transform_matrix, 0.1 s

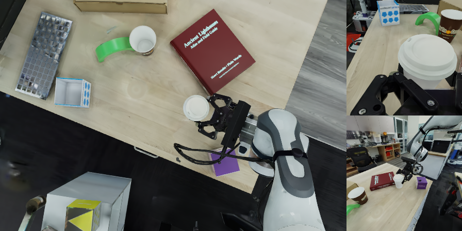R 622 258 108, 17 89 -42, 98 -19 1, 69. Camera 552 320 1026, 4 1 -100, 21 -98 0
matrix: 0.069 0.982 0.174 0.622 0.415 -0.187 0.890 0.258 0.907 0.011 -0.421 0.108; gripper: 0.069

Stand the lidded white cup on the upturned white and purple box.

matrix: 0.073 0.986 0.153 0.603 0.416 -0.170 0.893 0.246 0.906 -0.002 -0.423 0.128
